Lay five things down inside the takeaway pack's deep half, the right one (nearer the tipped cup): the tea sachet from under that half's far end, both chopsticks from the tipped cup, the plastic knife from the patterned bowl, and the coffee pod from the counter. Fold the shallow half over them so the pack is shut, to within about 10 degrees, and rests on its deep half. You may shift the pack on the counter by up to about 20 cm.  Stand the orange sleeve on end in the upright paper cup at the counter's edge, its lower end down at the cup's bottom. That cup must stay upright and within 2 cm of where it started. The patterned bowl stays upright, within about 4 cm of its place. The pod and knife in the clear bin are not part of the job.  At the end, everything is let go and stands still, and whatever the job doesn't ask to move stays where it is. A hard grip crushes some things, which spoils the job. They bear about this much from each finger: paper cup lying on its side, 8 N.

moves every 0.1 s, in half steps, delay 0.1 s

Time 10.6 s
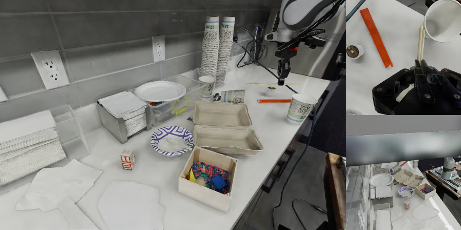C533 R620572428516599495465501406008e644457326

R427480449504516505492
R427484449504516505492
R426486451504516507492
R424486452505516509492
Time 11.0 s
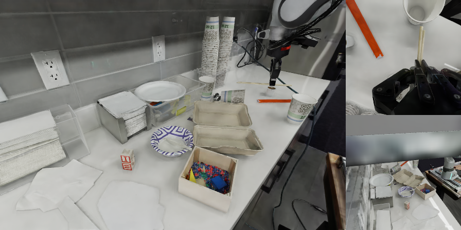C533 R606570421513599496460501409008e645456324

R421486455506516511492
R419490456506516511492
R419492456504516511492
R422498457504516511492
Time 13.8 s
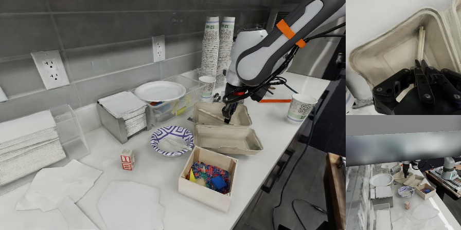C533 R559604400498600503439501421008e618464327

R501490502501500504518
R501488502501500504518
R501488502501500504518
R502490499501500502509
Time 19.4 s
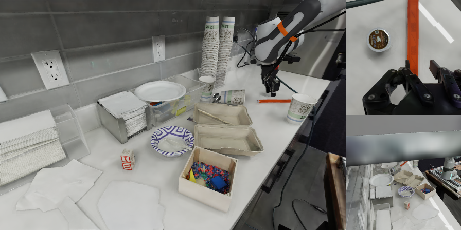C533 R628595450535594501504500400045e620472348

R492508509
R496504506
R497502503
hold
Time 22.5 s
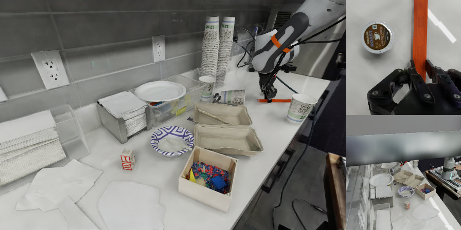C533 R629606453534594502504500400027e617478353

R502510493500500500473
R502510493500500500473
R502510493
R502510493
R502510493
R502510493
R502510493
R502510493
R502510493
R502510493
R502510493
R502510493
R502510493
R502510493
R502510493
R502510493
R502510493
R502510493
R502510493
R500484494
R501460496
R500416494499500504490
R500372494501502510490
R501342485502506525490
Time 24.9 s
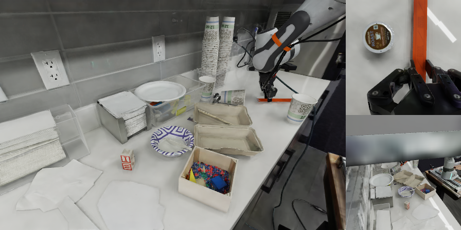C533 R629603453533594502504500400027e619476352

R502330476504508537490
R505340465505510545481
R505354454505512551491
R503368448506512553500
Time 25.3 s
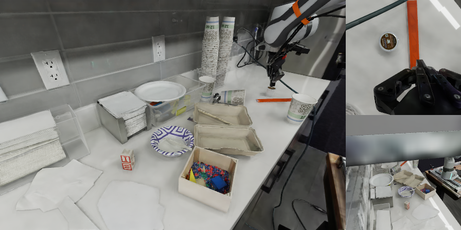C533 R628582453517598504499504400001e629466344

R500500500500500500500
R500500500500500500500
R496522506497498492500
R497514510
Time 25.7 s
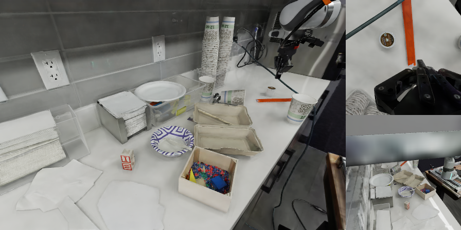C533 R629574450506600505496505400000e637461337

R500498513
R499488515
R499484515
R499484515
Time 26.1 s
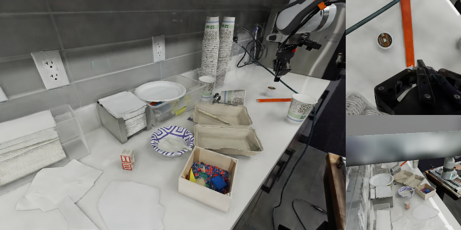C533 R628577450507600504497504400000e636462339

R499488511
R502494506
hold
hold
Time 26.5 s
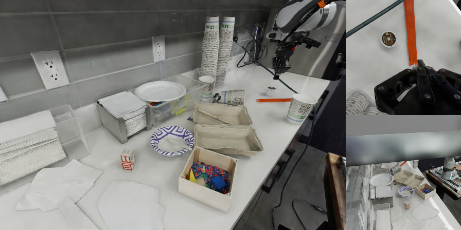C533 R628575452507600506497506400000e636462339

hold
hold
hold
hold
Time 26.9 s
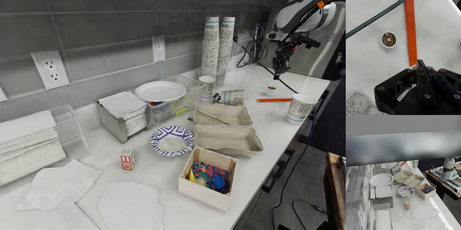C533 R628575452507600505497506400000e636462339

hold
hold
hold
R499520503499498492514
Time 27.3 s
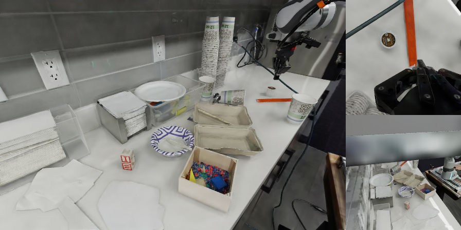C533 R628575452507600505496505400000e635463339

R496542506499494484510
R493570511497490473522
R491588518497488467513
R491598524498488465526
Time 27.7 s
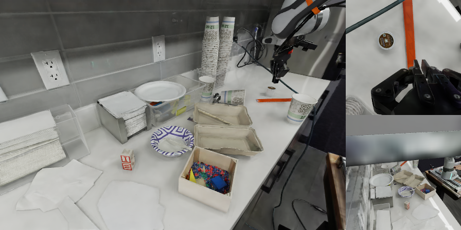C533 R628580451515599503499503400017e632465341

R491600530499488466517
R495574529500490477514
R501566527502492482513
R504556524502492487506
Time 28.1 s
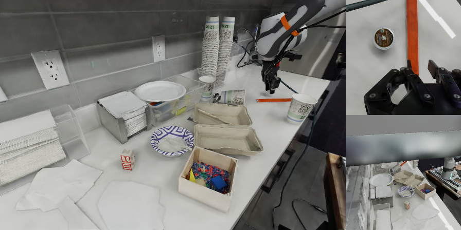C533 R627593453530595502505500400040e622472348

R507550519503494490505
R503540516502496493500
R502536512
R501532510
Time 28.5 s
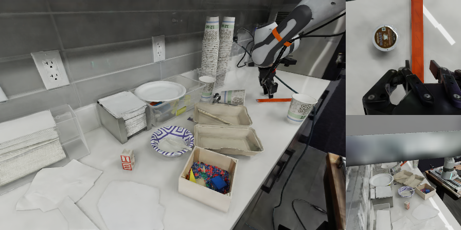C533 R628600454536593502507499400046e618476351

R503530509
R503526508
R503526508
R503526508
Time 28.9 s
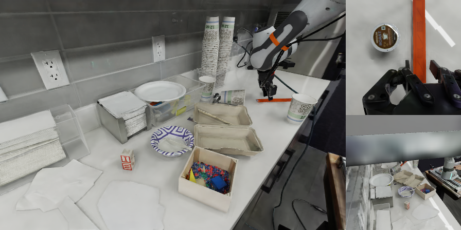C533 R629603455537593502507499400046e616478353

R502528506504498505500
R500528506502498506500
R499524503502498506500
R496520501502498506500
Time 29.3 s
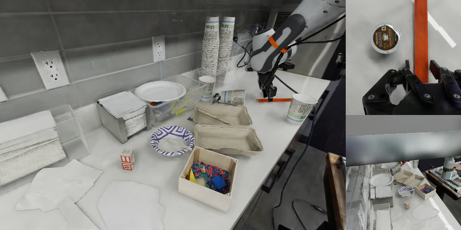C533 R630605455538592503507500400046e616479354

R494516502502498506460
R494512502502498506460
R494512502502500506460
R496512501502500506467
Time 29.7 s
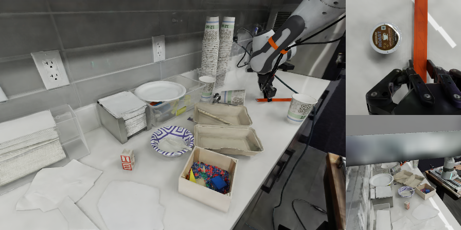C533 R630606456538592503508500400030e615479354

R496512499502500506473
R496512499502498506473
R496512499501498504473
R497512497
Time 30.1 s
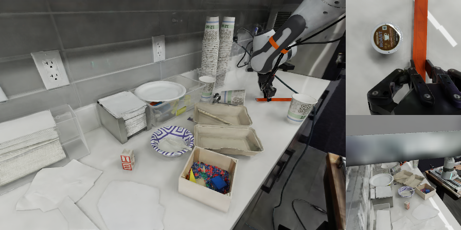C533 R630606456537593503507500400027e616479354

R496512495
R496512495
R496512495
R496512495
R496512495
R496512495
R496512495
R496512495
R496512495
R496512495
R496512495
R496512495
R496512495
R496512495
R496512495
R498512494
R497486499
R499462503
R499416503500500506490
R501374504499502511490
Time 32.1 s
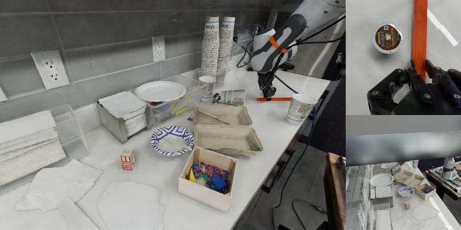C533 R629605457536593504507502400027e617478354

R502348489500504525490
R505338473502506537490
R506348456502508548490
R503362440500508555490
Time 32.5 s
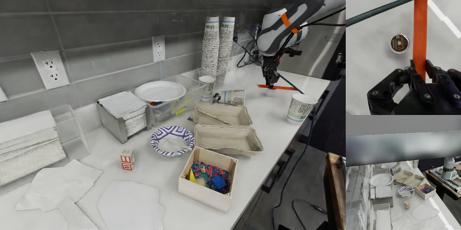C533 R629586460526596507503506400027e625471348

R496374432501508557490
R491380431501506557490
R487382431502506556490
R485384431503506558490
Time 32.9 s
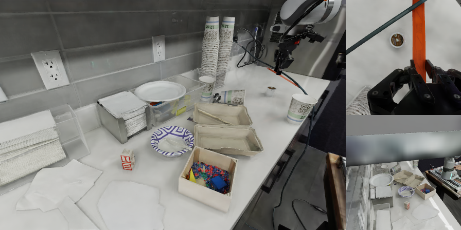C533 R630567456500600509494509401027e639461337

R485384431503506558490
R487386431503506558490
R489398425505504558490
R489410419505504558490
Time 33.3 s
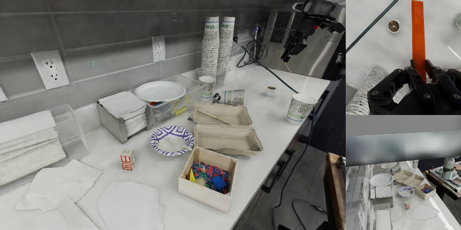C533 R629549450475596514484510402027e651456325

R489434407504504556490
R488452396504504556490
R487470388506502553490
R486482384507502551490
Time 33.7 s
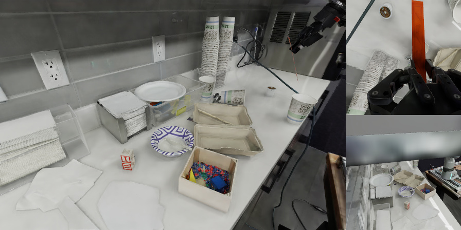C533 R629539441453586519476508403027e662455312

R486488384509504550490
R485488389510504547490
R486490410510502537490
R485488420510500535490
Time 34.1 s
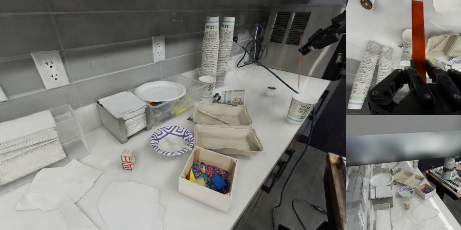C533 R629538429438576522470504405027e671457299

R485486431510500530490
R485488439510500528490
R488490447508500525490
R489492457507498521490
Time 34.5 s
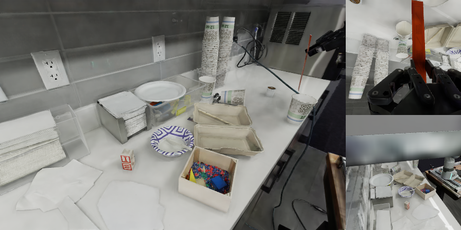C533 R629536419429566526467502406027e679462286

R491492463507498519490
R491494469506498517490
R491494469506498517490
R492494471508498516490
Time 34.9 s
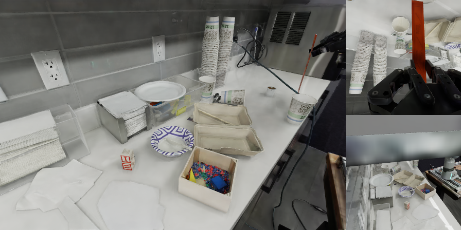C533 R629535415426561528466501406027e681465281

R492494471508498516490
R493496475507498514490
R493496481506498511490
R493498486505498509490
